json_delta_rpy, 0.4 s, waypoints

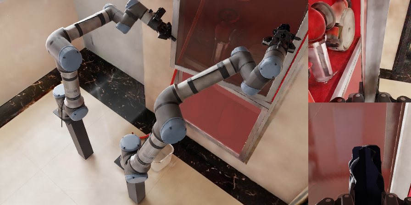R 617 -684 1379, 94 21 -27, 22 -97 0, 36. L 550 -154 1139, 20 -86 -47, -97 -23 -1, 15. Camera -538 -906 2253, 47 39 -79, 64 -77 0

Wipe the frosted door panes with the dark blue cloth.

{"right": {"position": {"x": 1.5, "y": -2.2, "z": -38.2}, "rotation": {"roll": 0.3, "pitch": 0.4, "yaw": 0.1}, "grip": 0.00}, "left": {"position": {"x": -2.0, "y": -1.0, "z": -1.0}, "rotation": {"roll": 0.0, "pitch": 0.3, "yaw": -0.1}, "grip": 0.00}}
